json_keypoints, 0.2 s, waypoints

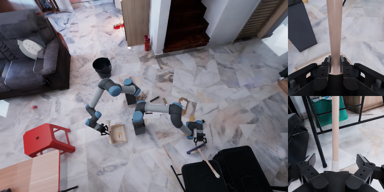R 642 -719 235, -26 -87 -42, -91 36 -19, 85. L -377 -276 313, 60 -42 -68, -57 -82 1, 17. Camera -92 -812 1918, 14 49 -86, 96 -28 0
{"right": {"points": [673.0, -614.8, 285.5, 689.6, -738.2, 245.1, 594.1, -700.3, 225.5]}, "left": {"points": [-448.7, -225.5, 394.4, -387.5, -291.3, 312.8, -366.6, -261.1, 312.4]}}

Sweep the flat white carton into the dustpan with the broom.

{"right": {"points": [673.1, -614.7, 285.3, 689.7, -738.2, 244.9, 594.0, -700.2, 225.4]}, "left": {"points": [-423.9, -125.0, 410.0, -351.6, -174.6, 327.4, -341.9, -157.1, 327.8]}}
